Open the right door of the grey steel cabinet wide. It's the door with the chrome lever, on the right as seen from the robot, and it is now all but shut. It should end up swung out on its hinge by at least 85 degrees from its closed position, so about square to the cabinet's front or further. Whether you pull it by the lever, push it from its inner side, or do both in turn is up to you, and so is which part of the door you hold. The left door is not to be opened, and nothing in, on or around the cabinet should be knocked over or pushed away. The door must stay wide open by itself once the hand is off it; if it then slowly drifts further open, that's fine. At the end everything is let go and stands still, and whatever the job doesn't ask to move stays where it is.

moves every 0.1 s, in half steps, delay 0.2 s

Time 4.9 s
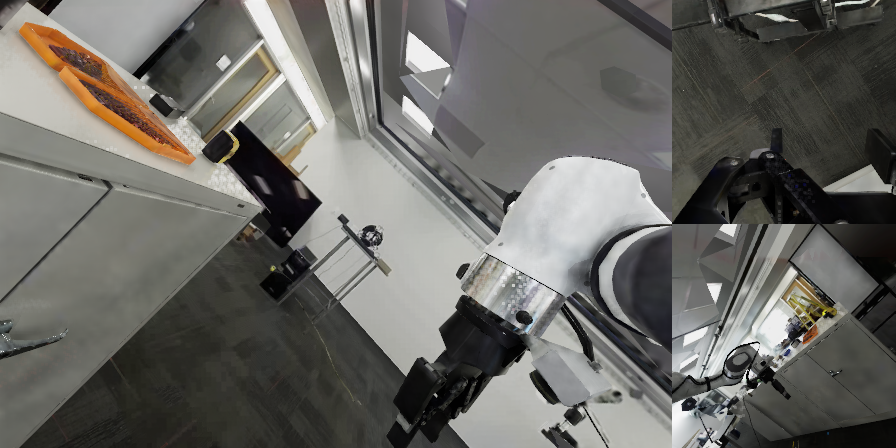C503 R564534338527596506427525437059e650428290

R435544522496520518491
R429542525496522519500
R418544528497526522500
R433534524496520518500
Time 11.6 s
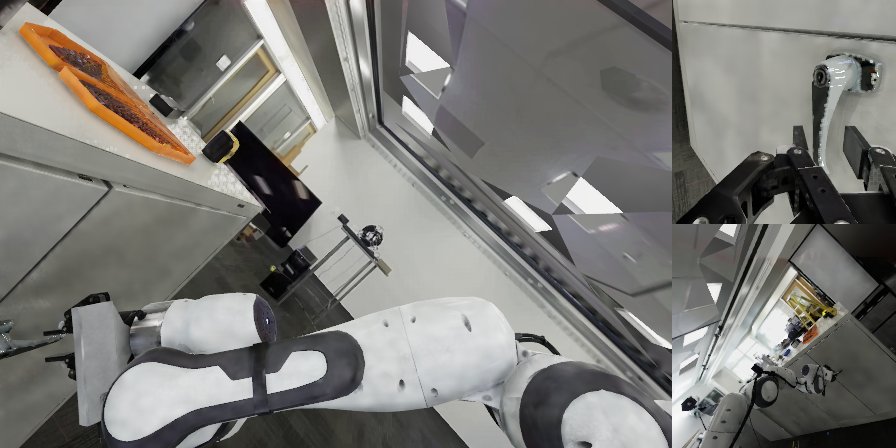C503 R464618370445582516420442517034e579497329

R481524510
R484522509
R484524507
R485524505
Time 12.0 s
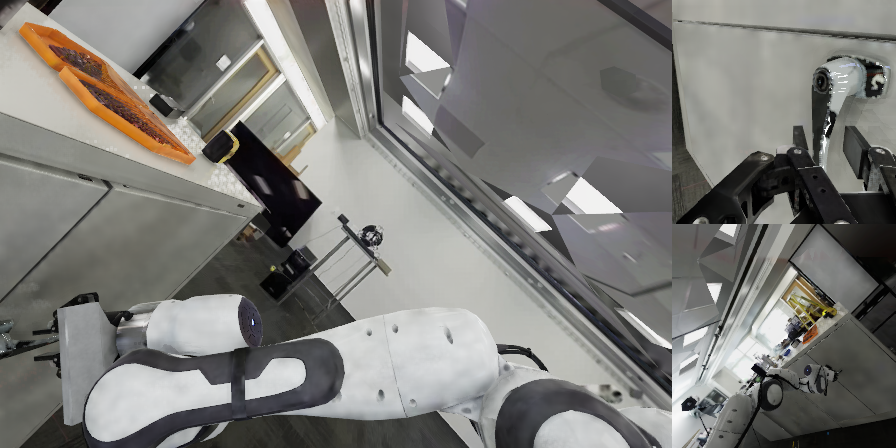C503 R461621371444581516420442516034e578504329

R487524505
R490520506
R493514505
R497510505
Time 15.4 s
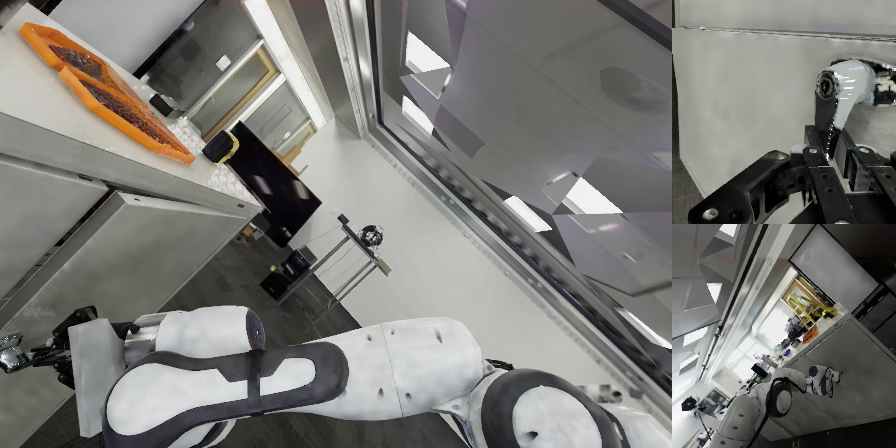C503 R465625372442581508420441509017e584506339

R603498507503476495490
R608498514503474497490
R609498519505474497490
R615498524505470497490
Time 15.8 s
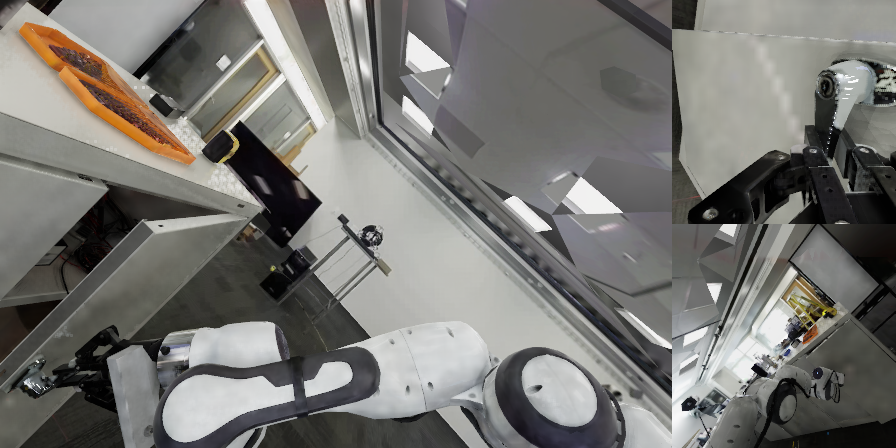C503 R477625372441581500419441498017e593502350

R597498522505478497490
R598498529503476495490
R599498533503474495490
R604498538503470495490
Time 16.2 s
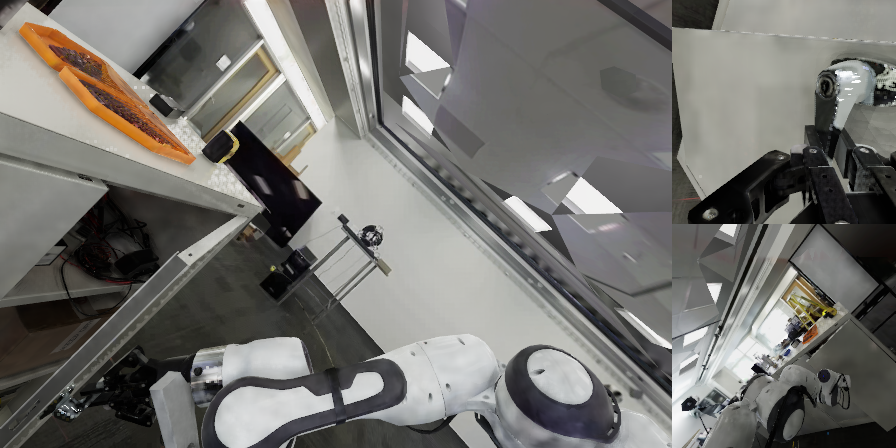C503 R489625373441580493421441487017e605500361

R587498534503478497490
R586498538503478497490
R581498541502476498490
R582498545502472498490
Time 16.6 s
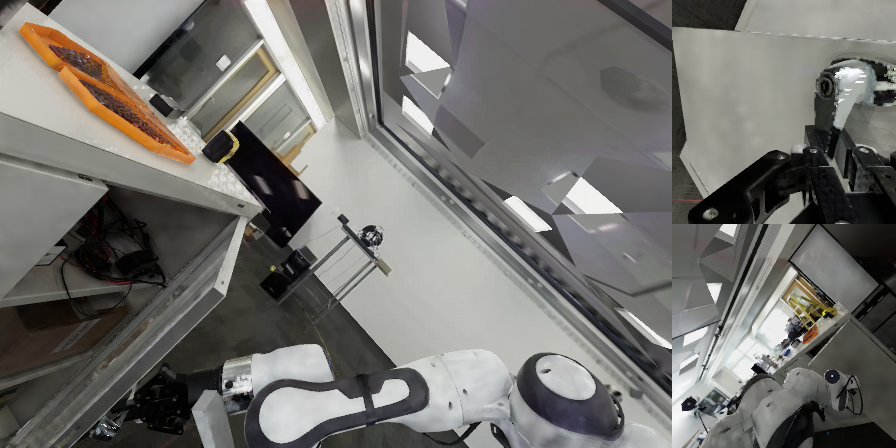C503 R502625377444581486422442476017e618499368

R563498537502480500490
R564496543503480503490
R564496545507482504490
R567496550507480504490
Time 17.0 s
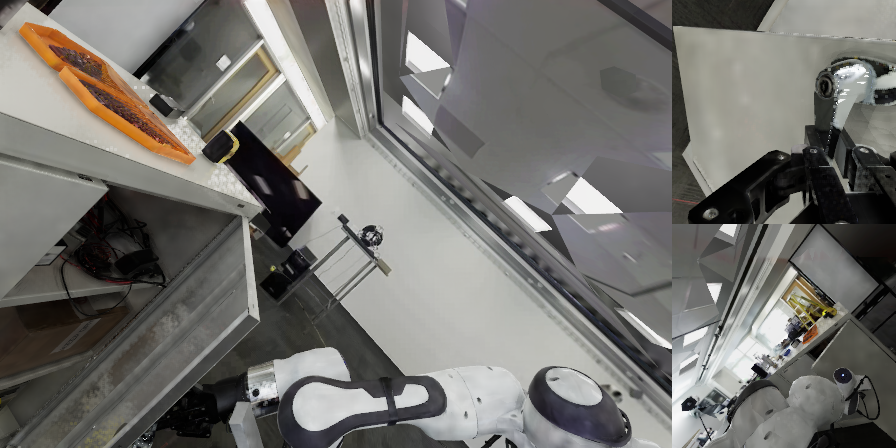C503 R513625382446582479425442467016e629500373

R552496543507486504490
R552496549509486506490
R554496553510486509490
R558496558512486511490
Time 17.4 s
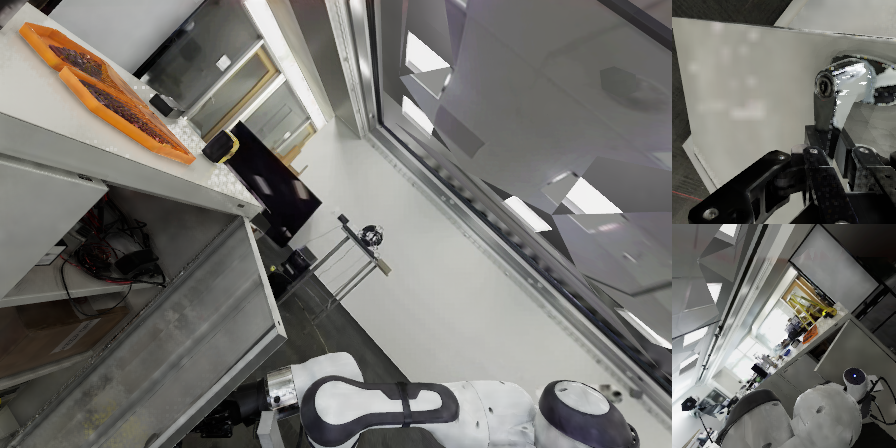C503 R524625390447582476431442456016e641501375

R545496547510490509490
R545498553510490510490
R543498555510488510490
R546496560511486513490
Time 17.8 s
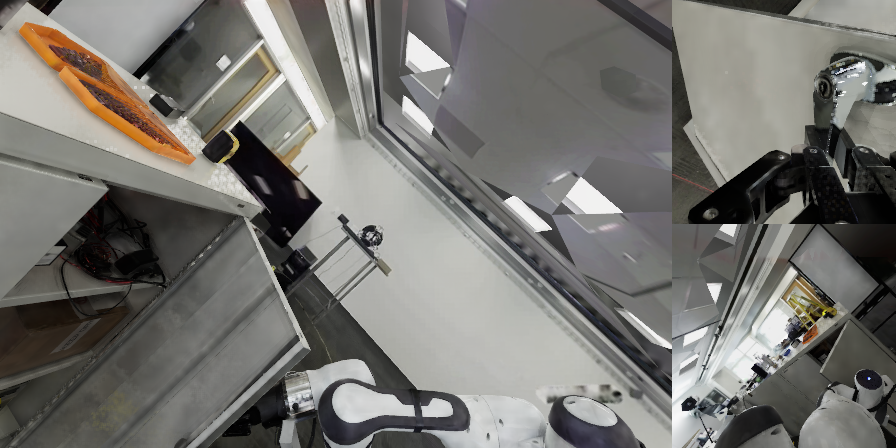C503 R533625398445581477437443447016e651503376

R533496544508488510490
R532496550508488512490
R531496552508486512490
R534496559507482514490
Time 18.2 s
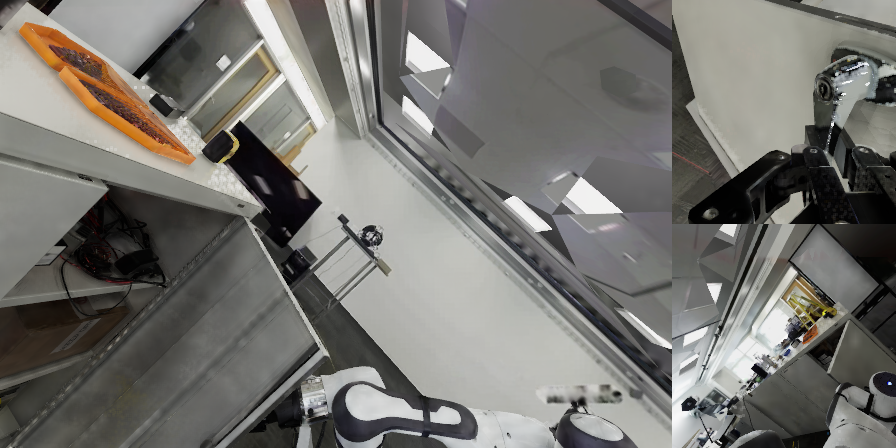C503 R541624408442579479444443440016e660506376

R525496545506486512490
R525496551506486512490
R524496555505484513490
R527496562505482513490
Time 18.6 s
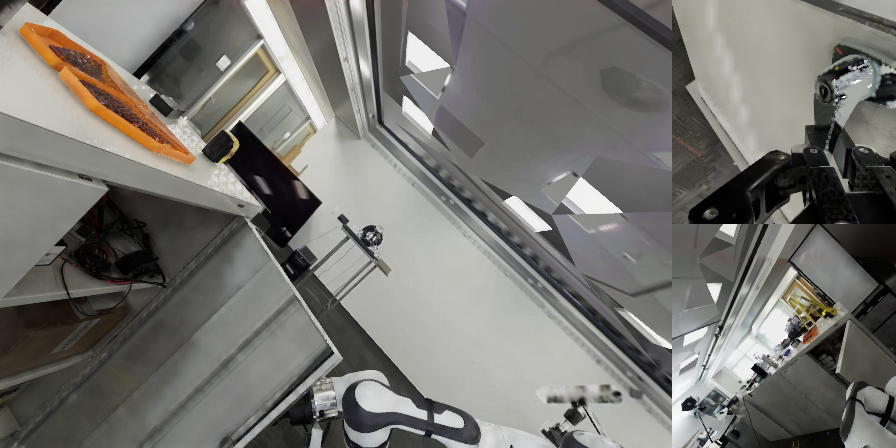C503 R548624418439576480452443433016e666511375

R520496548502484511490e500524498
R519496553501484513490e490524500
R518496557499484514490
R519496562499482514490
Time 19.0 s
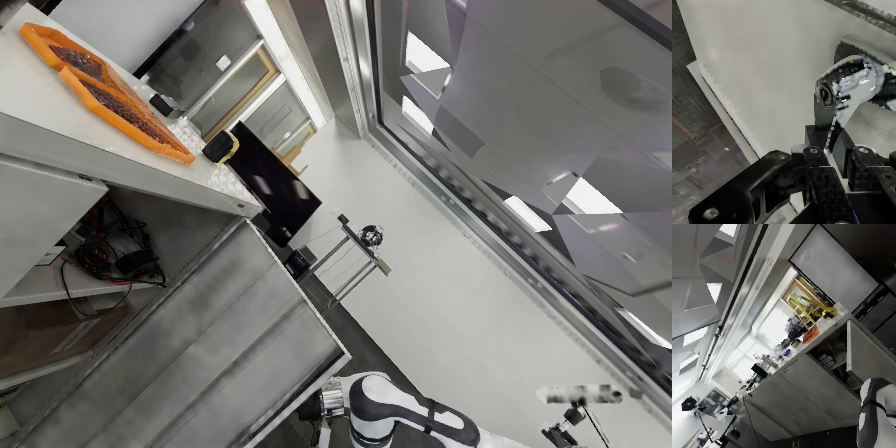C503 R552624429436574479460444427016e669517374

R515498551499484512490
R512498548497486512490e455514506
R508498539496486509490e447506508
R505498534496486507490
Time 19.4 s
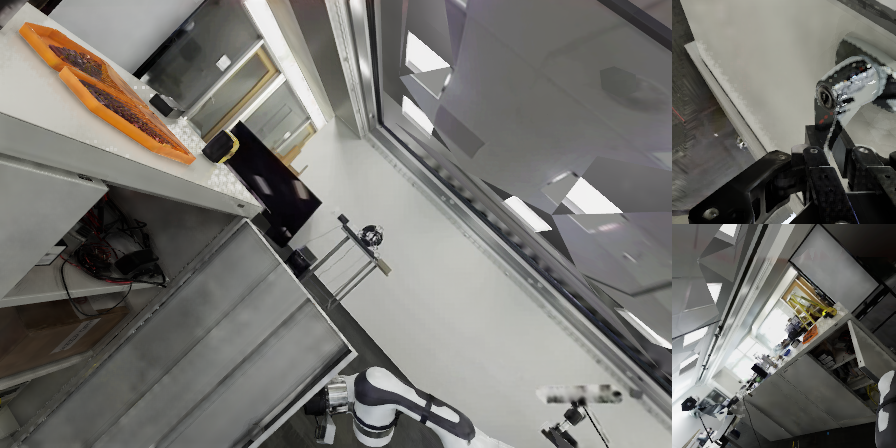C503 R556624439432569477469444423016e667522374

R504498530497486503490
R503498523495488503490
R502498519495490503490e445496506
R501498515495492503490e448494504
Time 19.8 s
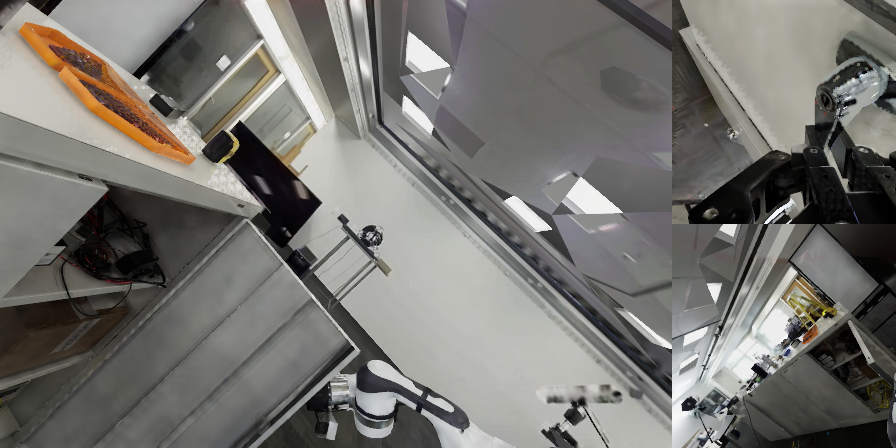C503 R557623445429566475475444421016e662524374

R501498513496492501490
R502500511496490499490
R502500511497490497490
R501500506497492497490e452492503
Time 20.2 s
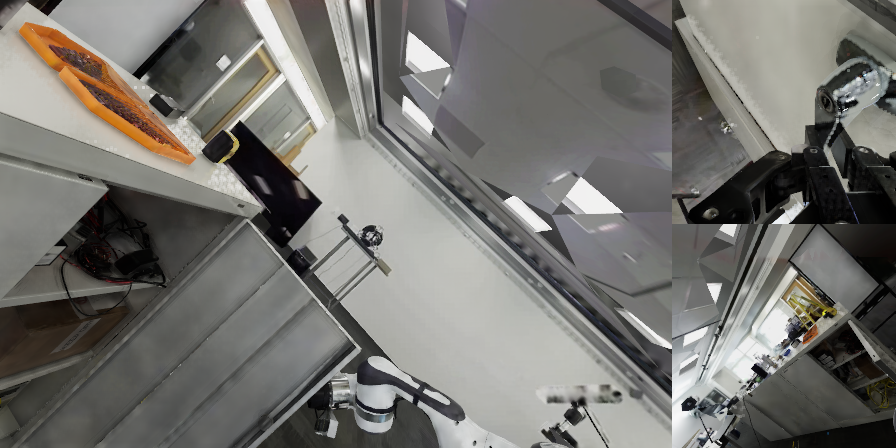C503 R558623449427563474479443421016e658525375

R500500502497494497490e460488503
R499500496497494497490
R498500491497494493490
R499500487497494493490
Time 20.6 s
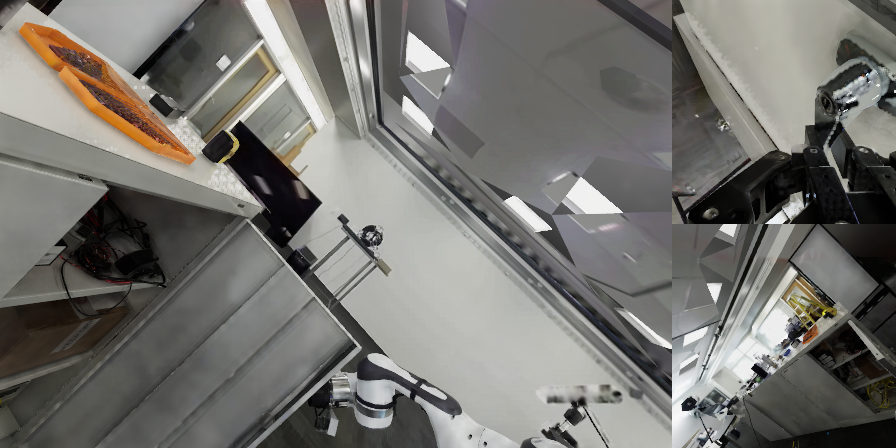C503 R558623451427562473481443420016e654526375

R499500487495494493490
R499500487495494493490
R499500487495494493490
R498500489497496495490
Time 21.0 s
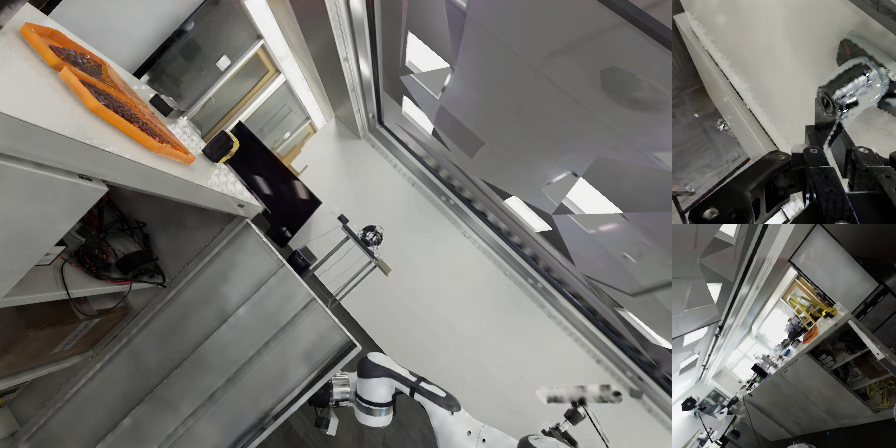C503 R558623452427563472481443420016e653526375

R500500492
R499500494
R499500496
hold
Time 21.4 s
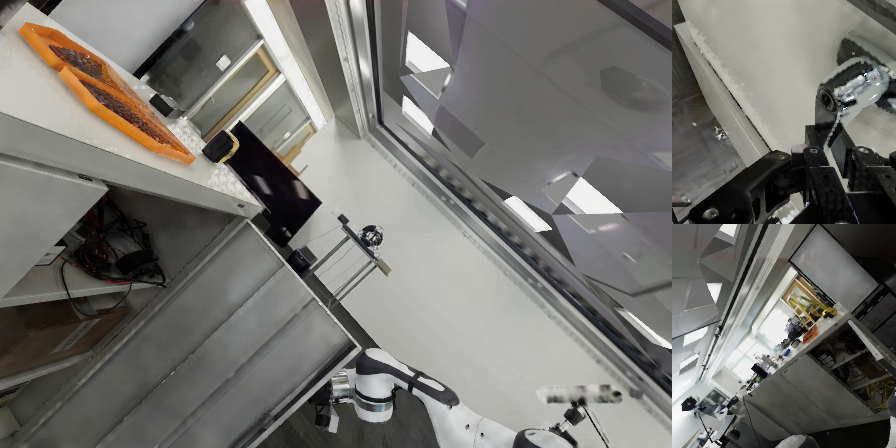C503 R558623451430565470482443420016e651524375

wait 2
R498500498498502502515
R500500498498502502515
R500500498498502502515
R501500504502502500507
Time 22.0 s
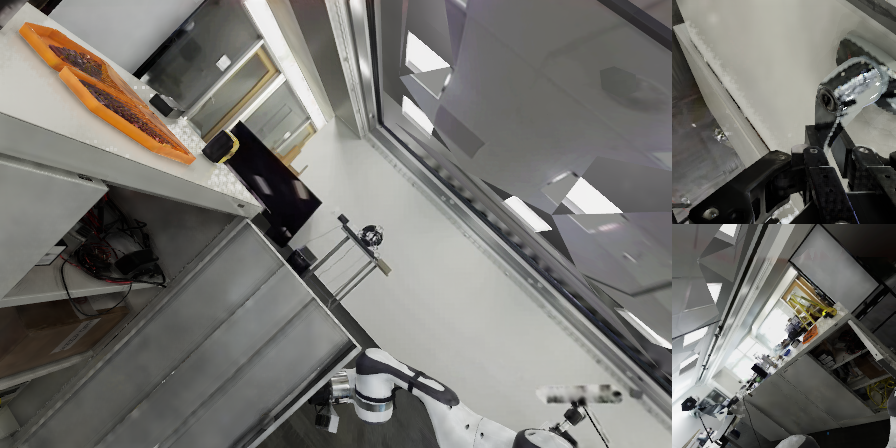C503 R558623450430564469482442420020e651524375

R499502506
R499502506
R497502503
R497504503
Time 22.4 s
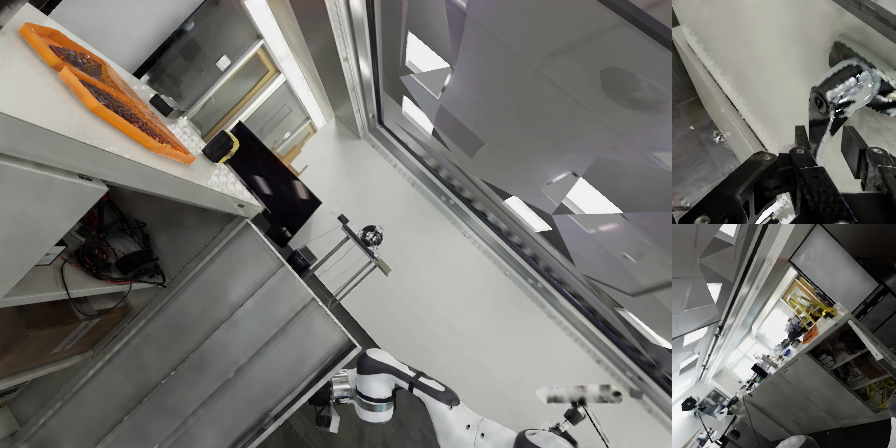C503 R558623450430564468482441421031e651524375

R499504504
R500504502
R500504502
R515492506
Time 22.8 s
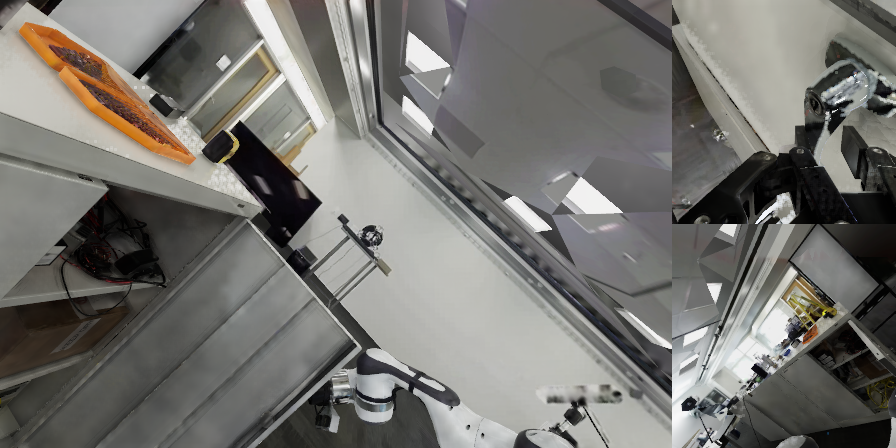C503 R558623450429564469482441421031e651524375

R528478511
R553454518
R575436521
R598416518500496500526
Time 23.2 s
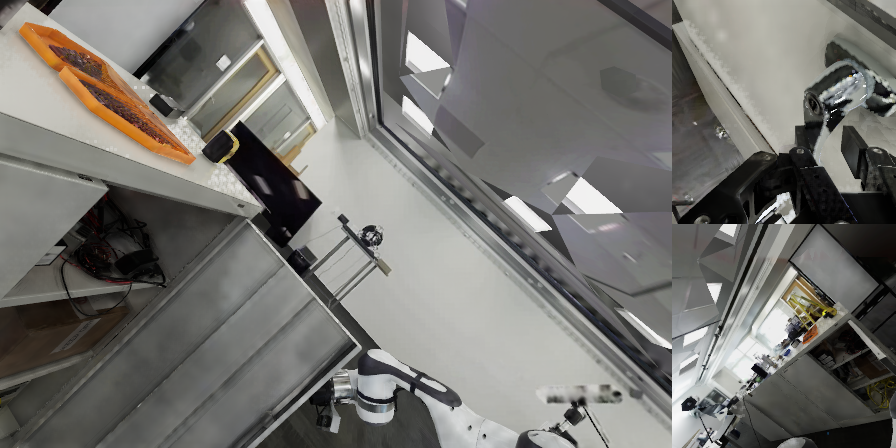C503 R559622451429564471481442421031e653523375

R612402511498494500526e569410501
R620396505498494500540e573402496
R621392499498492498540
R607406491498492498534
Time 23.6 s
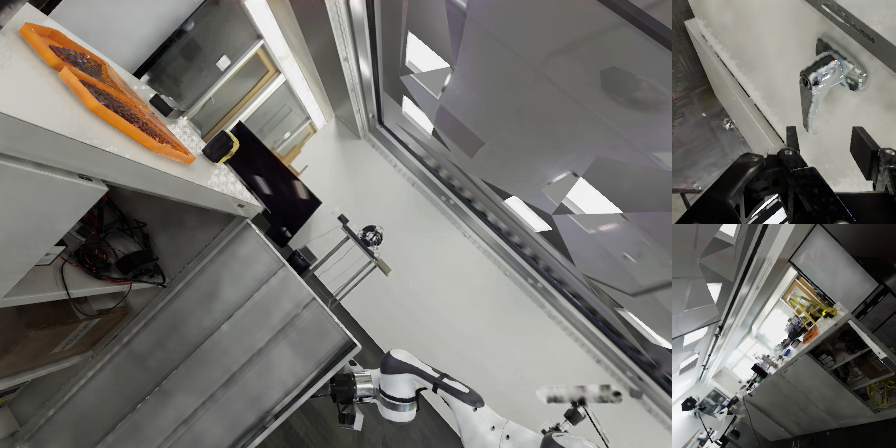C503 R572611457428563473480443421049e662516376

R593420486497492497525
R557450482497494497515
R529474482498494500505
R506490483498494500500
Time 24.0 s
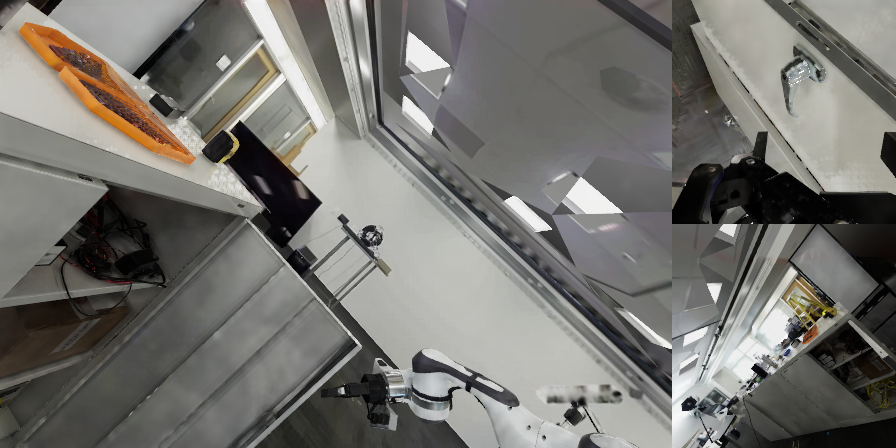C503 R588597459428564472480443421086e671505374

R497496485498494500500
R498496491
R501494496
R502494498
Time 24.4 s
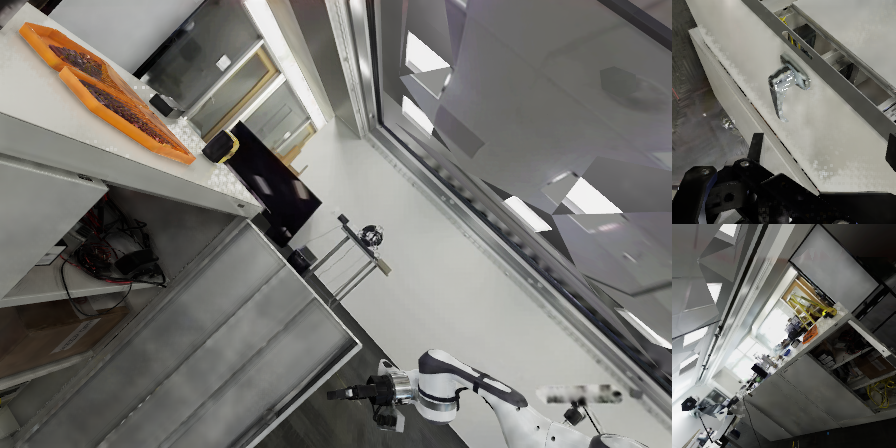C503 R590596457429564471480442421088e673502373

R502494500
R500496502
hold
hold
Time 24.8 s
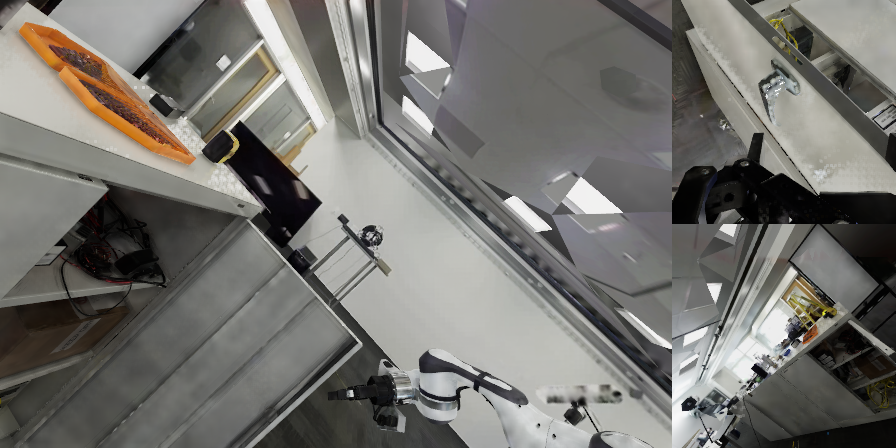C503 R590595456429564470481442421088e673501373

R499502504
R501502504
R501502504
R499502504
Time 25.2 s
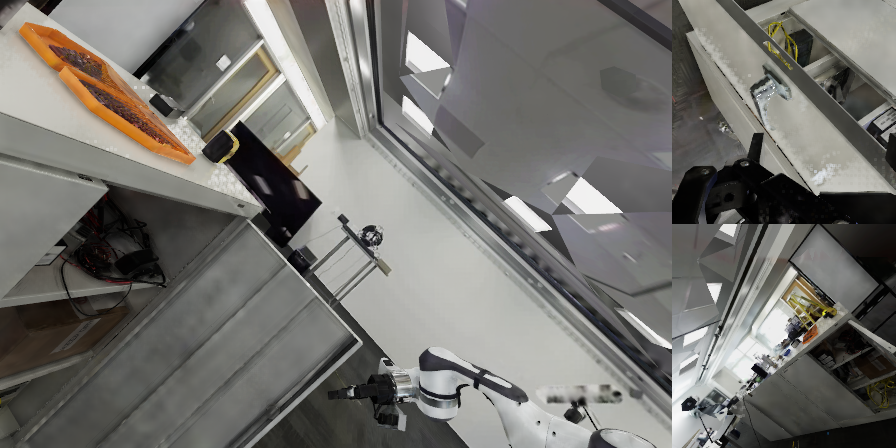C503 R590594456430564470481442421088e672500373

R497502503
R496502501
R496504501
R496504501
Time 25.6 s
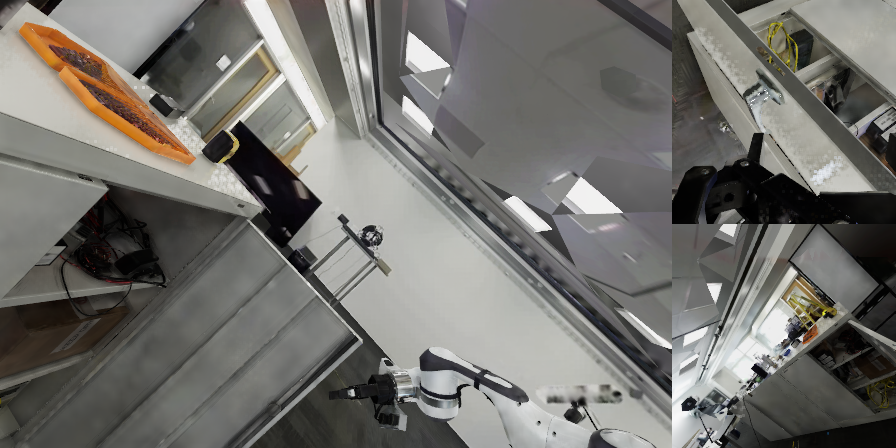C503 R591594457430565470481442421088e672500373

R498504502
hold
hold
hold
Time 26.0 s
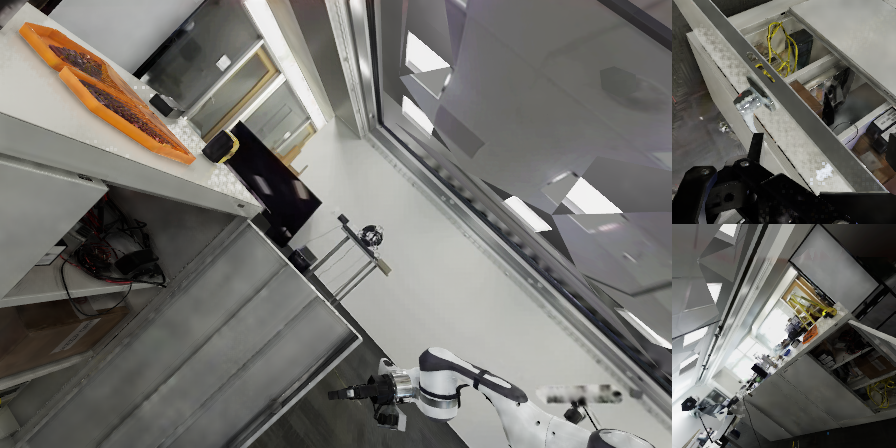C503 R590595457430564470481442421088e672501374

R498498502
R498496502
R498496502
hold
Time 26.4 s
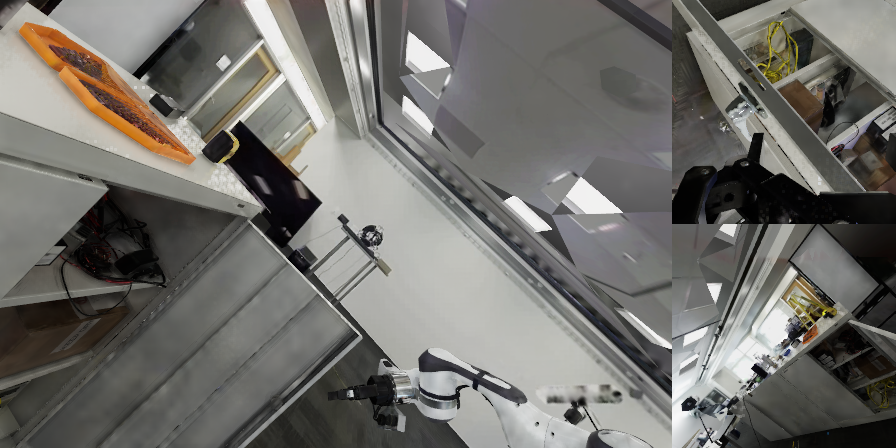C503 R591595457430564470481442421088e672501374

hold
hold
hold
hold
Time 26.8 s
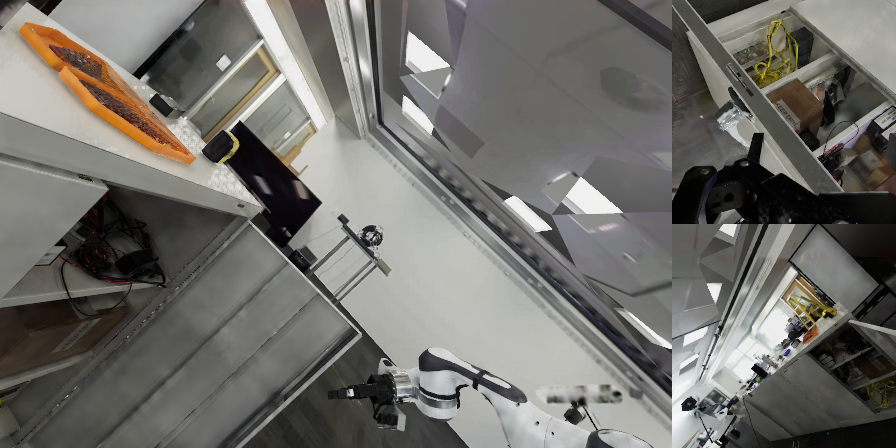C503 R590595457429564470481442421088e672501374

hold
hold
hold
hold
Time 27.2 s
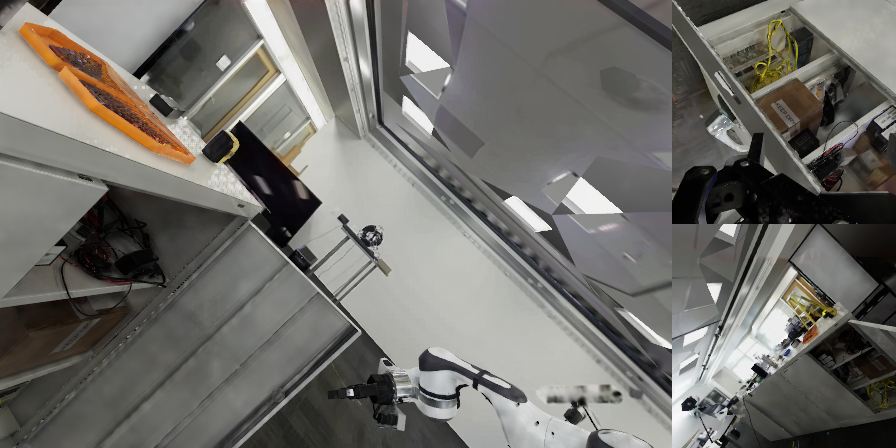C503 R590595457429564470481442421088e672501374

hold
hold
hold
hold
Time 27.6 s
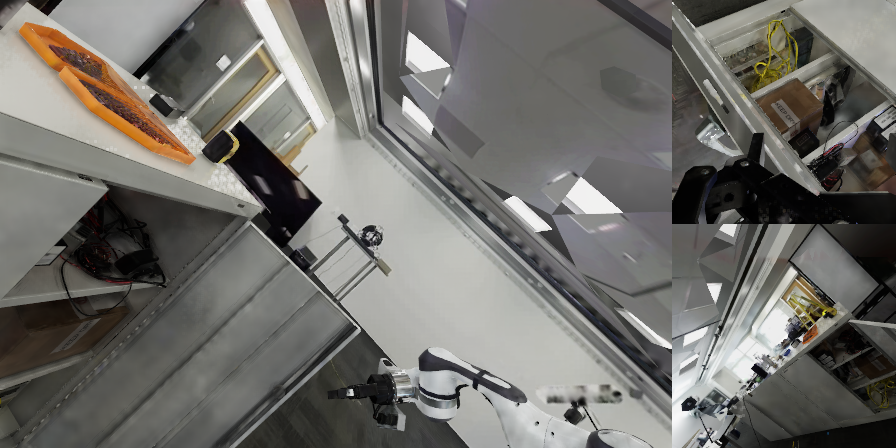C503 R590595457429564470481442421088e672501374

hold
hold
hold
hold
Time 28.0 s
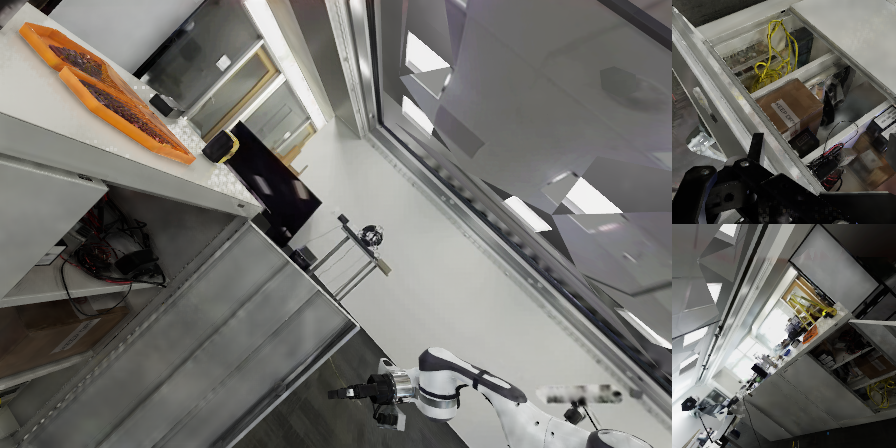C503 R590595457429564470481442421088e672501374

hold
hold
hold
hold
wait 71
done
